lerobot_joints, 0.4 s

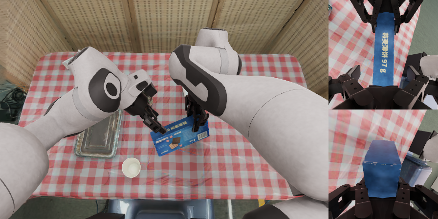R joints 3 19 8 -109 8 94 33, 448 -120 177, -58 7 -81, -77 -37 52, 42. L joints -7 0 -8 -132 -45 117 24, 429 -2 226, -24 -59 -77, -77 -37 52, 85. Camera 235 -27 863, 36 2 -93, 5 -100 0
{"right_j1.pos": 3.1, "right_j2.pos": 19.1, "right_j3.pos": 8.1, "right_j4.pos": -109.0, "right_j5.pos": 8.2, "right_j6.pos": 93.6, "right_j7.pos": 33.4, "right_grip.pos": 50, "left_j1.pos": -7.0, "left_j2.pos": -0.2, "left_j3.pos": -8.1, "left_j4.pos": -132.1, "left_j5.pos": -45.3, "left_j6.pos": 117.3, "left_j7.pos": 24.1, "left_grip.pos": 100}

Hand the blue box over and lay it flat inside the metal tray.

{"right_j1.pos": 3.1, "right_j2.pos": 19.5, "right_j3.pos": 8.1, "right_j4.pos": -108.6, "right_j5.pos": 8.2, "right_j6.pos": 93.4, "right_j7.pos": 33.4, "right_grip.pos": 3, "left_j1.pos": -6.9, "left_j2.pos": -0.3, "left_j3.pos": -8.0, "left_j4.pos": -132.2, "left_j5.pos": -45.2, "left_j6.pos": 116.8, "left_j7.pos": 24.0, "left_grip.pos": 100}
